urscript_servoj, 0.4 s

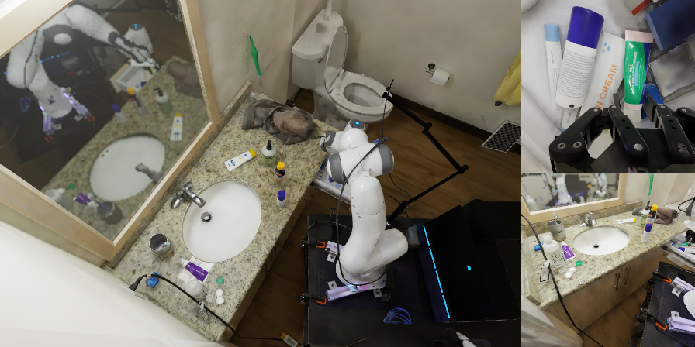R joints -66 39 -22 -116 30 151 37, 584 9 -89, 0 0 -100, 84 54 0, 37. Camera -328 379 1484, 46 3 -89, 6 -100 -1
servoj([-1.1441, 0.6883, -0.3853, -2.0302, 0.5163, 2.6306, 0.6389])
rq_move(146)

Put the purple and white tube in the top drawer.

servoj([-1.0332, 0.4702, -0.5003, -2.1332, 0.4098, 2.5063, 0.6477])
rq_move(92)
